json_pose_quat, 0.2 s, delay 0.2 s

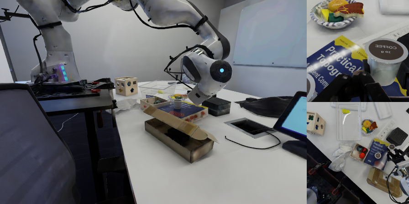R 642 -234 103, 43 75 -50, 87 -50 -1, 39. Camera 143 -812 315, 36 88 -31, 93 -38 0
{"arm": {"position": [0.642, -0.234, 0.103], "rotation": [0.255, -0.752, -0.430, -0.430], "gripper": 0.039}}

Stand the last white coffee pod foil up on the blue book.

{"arm": {"position": [0.644, -0.236, 0.078], "rotation": [0.253, -0.753, -0.431, -0.429], "gripper": 0.000}}
